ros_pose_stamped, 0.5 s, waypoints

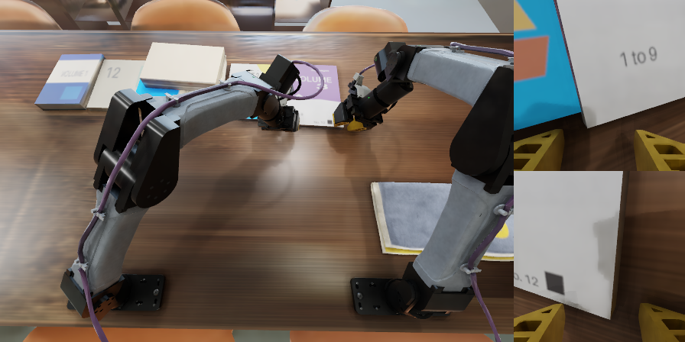R 446 -252 21, 5 37 -93, 0 -93 -37, 45. L 442 -74 20, 30 -39 -87, -26 -91 32, 44. Camera 54 1 554, 41 1 -91, 1 -100 0
right_pose: {position: {x: 0.4465, y: -0.2517, z: 0.0208}, orientation: {x: -0.982, y: 0.007, z: -0.027, w: 0.186}}
right_gripper: {position: 0.0451}
left_pose: {position: {x: 0.4423, y: -0.0741, z: 0.0204}, orientation: {x: 0.962, y: -0.100, z: 0.175, w: 0.183}}
left_gripper: {position: 0.0437}

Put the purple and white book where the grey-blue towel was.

right_pose: {position: {x: 0.4607, y: -0.2503, z: 0.0143}, orientation: {x: -0.982, y: -0.002, z: -0.047, w: 0.184}}
right_gripper: {position: 0.0454}
left_pose: {position: {x: 0.4664, y: -0.0779, z: 0.0308}, orientation: {x: 0.956, y: -0.099, z: 0.196, w: 0.192}}
left_gripper: {position: 0.0450}
